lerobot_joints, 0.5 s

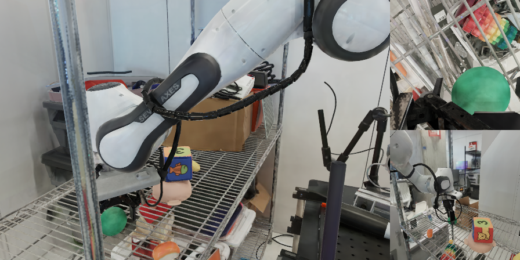R joints 17 66 -8 -67 5 136 42, 748 148 22, 7 -4 -100, 52 85 0, 88. Camera 305 617 469, 41 -85 -31, -90 -44 0
{"j1.pos": 17.2, "j2.pos": 66.1, "j3.pos": -7.6, "j4.pos": -67.3, "j5.pos": 4.9, "j6.pos": 136.4, "j7.pos": 42.4, "grip.pos": 100}

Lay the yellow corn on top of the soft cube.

{"j1.pos": 17.3, "j2.pos": 65.4, "j3.pos": -7.6, "j4.pos": -67.8, "j5.pos": 4.9, "j6.pos": 136.0, "j7.pos": 42.2, "grip.pos": 100}
